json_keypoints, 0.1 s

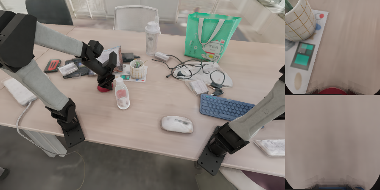R 187 -546 20, -3 -26 -97, -99 14 0, 54. L 258 209 14, 18 -56 -81, -97 -25 -3, 58. Camera -218 -49 542, 63 10 -77, 16 -99 0
{"right": {"points": [190.7, -514.9, 135.6, 223.3, -551.1, 19.9, 150.4, -540.6, 19.5]}, "left": {"points": [236.4, 276.4, 111.1, 220.1, 198.7, 13.1, 295.1, 218.5, 15.7]}}

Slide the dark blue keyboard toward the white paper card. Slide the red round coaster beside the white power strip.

{"right": {"points": [186.3, -470.3, 134.9, 217.5, -492.0, 15.1, 143.7, -483.2, 17.4]}, "left": {"points": [206.1, 326.8, 96.2, 174.2, 258.0, -4.6, 250.0, 274.3, -9.7]}}
